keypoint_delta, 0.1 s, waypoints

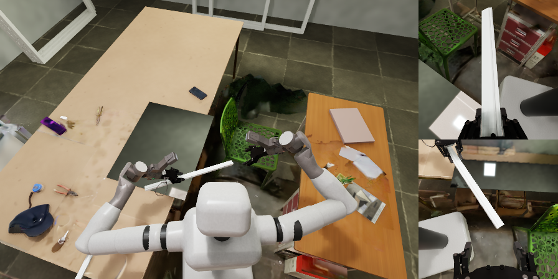R 180 993 536, -62 77 14, 22 1 98, 70. L -156 1115 483, 71 68 17, 34 -12 -93, 30. Camera 1288, -1 84 54, 100 1 0

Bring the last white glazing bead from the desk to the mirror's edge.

R500500499498500498502500506 L472498466458533517479525460
